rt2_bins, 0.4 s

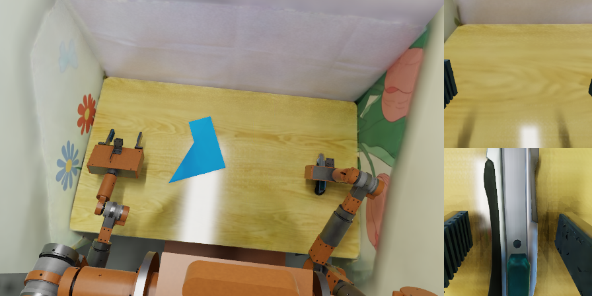R 413 -300 24, 25 1 -97, 0 -100 -1, 54. L 458 392 80, 92 0 -39, 0 -100 0, 88. Camera 72 36 1247, 31 2 -95, 11 -99 2

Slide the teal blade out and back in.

0 121 126 136 128 109 126 97 128 128 128 128 128 128 0
